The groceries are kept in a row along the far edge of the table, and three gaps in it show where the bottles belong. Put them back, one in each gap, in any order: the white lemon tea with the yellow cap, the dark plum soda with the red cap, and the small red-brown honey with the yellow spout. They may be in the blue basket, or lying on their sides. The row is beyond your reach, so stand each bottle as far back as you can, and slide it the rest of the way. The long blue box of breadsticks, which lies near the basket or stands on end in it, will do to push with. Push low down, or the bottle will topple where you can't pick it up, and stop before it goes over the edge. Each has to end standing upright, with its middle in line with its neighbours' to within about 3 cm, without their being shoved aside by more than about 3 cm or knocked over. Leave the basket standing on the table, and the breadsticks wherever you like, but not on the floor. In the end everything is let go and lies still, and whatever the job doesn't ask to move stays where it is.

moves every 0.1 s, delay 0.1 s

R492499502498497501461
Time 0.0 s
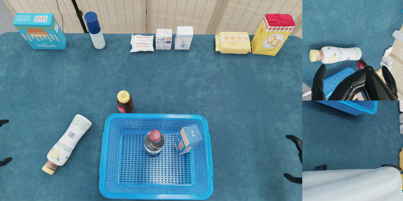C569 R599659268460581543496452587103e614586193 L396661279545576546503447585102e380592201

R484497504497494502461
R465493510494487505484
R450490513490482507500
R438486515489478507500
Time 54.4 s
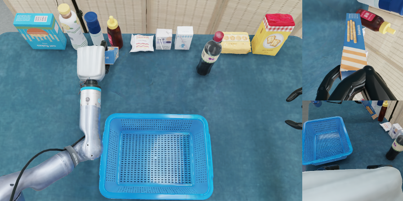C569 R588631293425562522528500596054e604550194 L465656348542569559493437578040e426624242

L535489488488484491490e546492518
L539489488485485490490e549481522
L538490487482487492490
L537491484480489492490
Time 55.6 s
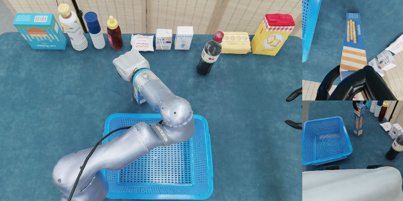C569 R588631293425562522528500596054e604550194 L493655331540588524450499587040e468603251

L501506501
L501502501
hold
hold
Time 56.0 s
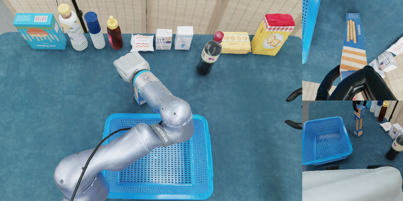C569 R588631293425562522528500596054e604550194 L493657331540588524450499587040e468604251

hold
hold
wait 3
R498500501499500501525 L501500500500500500540
R495500502499499502525 L501500500500500500540
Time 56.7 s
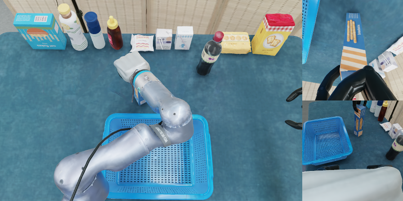C569 R588631293425562521528500596059e604551194 L493657331540588524451499587040e468604251

R489500506498498503514 L500500500500500500530
R485501509496496503505 L500501500500500500508
R478500512495494504500
R474500513495493503500
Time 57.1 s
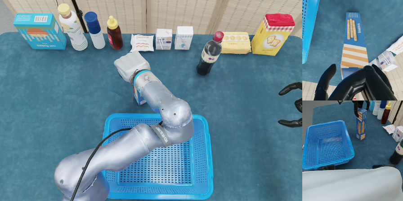C569 R583631295421559516524506597074e605553196 L493657331540588524451499587069e468604251

R470500514496491502500 L500497499
R468500515496489502500e512530514 L500493499
R462500517497486501500 L499480501501500498500
R455499518498485501500 L497470502503499496500
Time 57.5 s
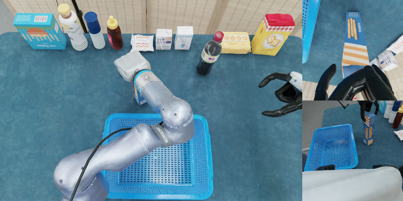C569 R572631301419559502510512599074e609562202 L494655331540588524451498587069e467603252

R450499519500483499500 L485469507505496489500
R449500519501481498500e495531539 L474474511506494483500e453498513
R448500519502481497500e489528540 L459481512505493480500e440504510
R448501518503483497500 L454486510505494481500
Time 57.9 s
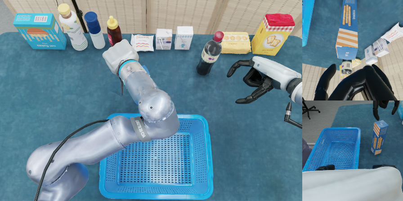C569 R553631310423561482486511598074e608574216 L488643334554577533447502585069e454603255

R448502518504484496500 L445489504504494481500
R449503518504485495500 L440489500503495482500
R449504517504487493500 L432490490502496487500
R449504517504488492500 L429491482500496492500
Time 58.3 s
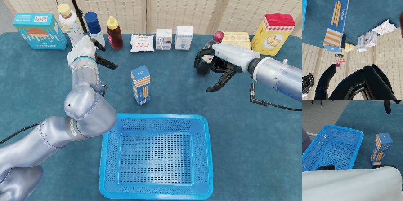C569 R533632318432567470466508594074e599580231 L466639335569560540443512581069e429608253

R449505517505489492500 L429492472497495499500
R449507517505491492500 L431492467495495504500
R449509516506492491500 L436492460493494511500e463480482
R449509516507494490500 L437492456491493517500e469474487
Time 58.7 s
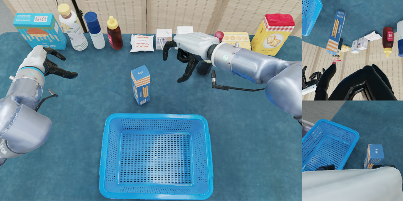C569 R513634325445577466454506589074e585580245 L439635324566563541438515577069e409608244

R453511515508496491500e455490519 L444492453490492522500
R457513514509496491500 L448492452490490524500
R471515511507498493500 L467493462492491519500
R480515507506499496500 L481492474496492513500e503478508
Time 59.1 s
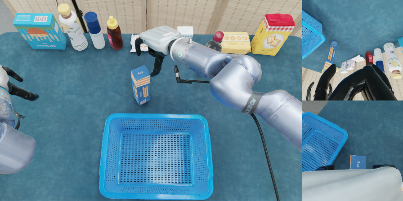C569 R495639331456585472451503587074e569577252 L417633306540584538426505567069e402599242

R494515504504500497500 L493495486498495507500e502480506
R499514502503499498500 L495496491498497505500
R500510500 L499498494499498502500
R500507499 L499498494500498501500
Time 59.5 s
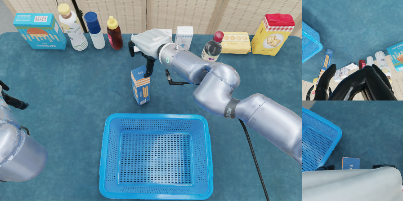C569 R492644333458587476451500587074e564578254 L414631300529588538421499562069e403593244

R500504499 L500498496
R500502499 Le500490501
hold
hold
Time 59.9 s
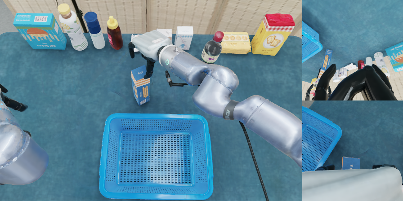C569 R492645333458588476451500587074e564579254 L413631299528588538420499560069e403589244

hold
hold
R500504500
R500506500500501500500
R501509499500503500500
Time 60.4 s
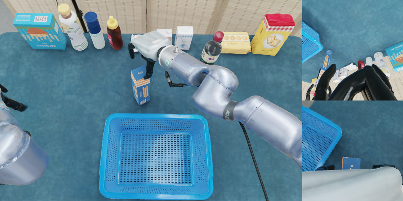C569 R492646332457587476451500587074e564580254 L414630299528588538421498561069e402588244

R502511499501503499500
R502516499501503498500
R501519500501504499500
R501518500
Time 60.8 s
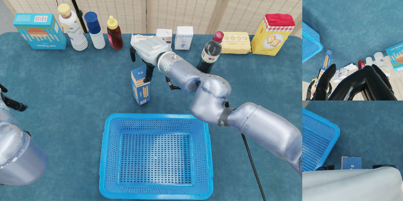C569 R492652332456587479457500590074e564584254 L414630299528588538421498561069e402588244

R501516500
R500509501
R500505501
hold
